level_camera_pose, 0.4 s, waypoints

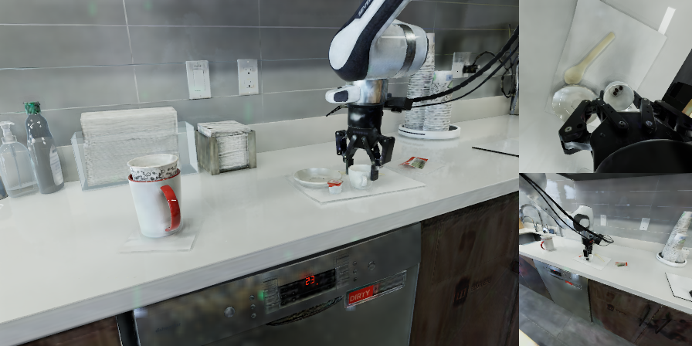R 232 249 742, 0 100 0, 63 0 -78, 64. Camera 286, -1 30 95, 100 4 0
R558562436500600500563500422064

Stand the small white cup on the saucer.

R557554436500600500563500422024
